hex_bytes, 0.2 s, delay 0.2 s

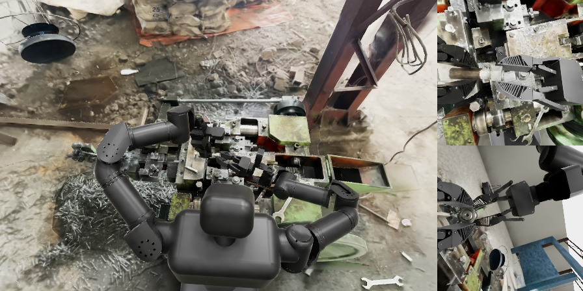R 20 1010 595, -92 -7 39, 35 31 88, 26. L -40 1019 614, 25 97 -8, -29 0 -96, 22. Camera 1173, 1 84 55, 100 -1 0

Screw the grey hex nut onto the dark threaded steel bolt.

7F77FC8037697FA9AAFFF8008008007F77FF7FFFFF
